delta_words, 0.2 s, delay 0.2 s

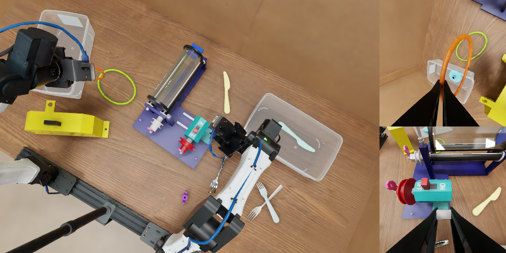R 85 842 117, -60 69 40, 56 0 83, 22. L -335 671 292, 9 84 54, -5 55 -84, 6. Camera 959, 0 99 16, 100 0 0

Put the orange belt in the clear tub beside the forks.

R right 1 up 1 tipaway 1 cw 1 tipleft 2 open 23 L left 28 up 3 away 48 tipnear 2 ccw 2 tipright 1 close 6
